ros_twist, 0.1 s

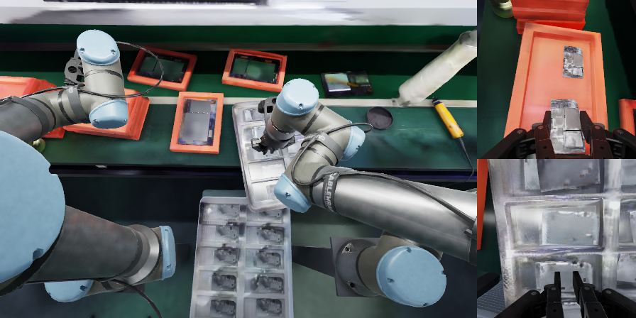R 346 -87 59, 4 7 -100, 16 -99 -6, 20. L 492 429 108, 18 42 -89, 98 -9 16, 43. Camera 64 5 751, 34 1 -94, 1 -100 0

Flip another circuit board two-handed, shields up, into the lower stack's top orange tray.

right_twist: {linear: {x: 0.002, y: 0.014, z: 0.000}, angular: {x: 0.00, y: 0.00, z: 0.00}}
right_gripper: {position: 0.020}
left_twist: {linear: {x: 0.014, y: 0.015, z: -0.010}, angular: {x: 0.35, y: 0.05, z: -0.01}}
left_gripper: {position: 0.032}
